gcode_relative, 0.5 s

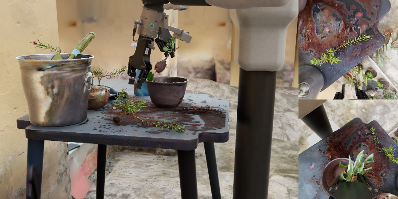R 312 -53 215, -28 41 -87, 72 69 9, 21. L 393 288 160, 25 -6 -97, -62 75 -21, 27. Camera 244 1334 323, 10 -97 -20, -99 -10 0

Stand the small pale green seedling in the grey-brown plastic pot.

T1 G91 G1 X-12.6 Y-23.1 Z-5.3 A3.7 B8.1 C-2.1 S18.6
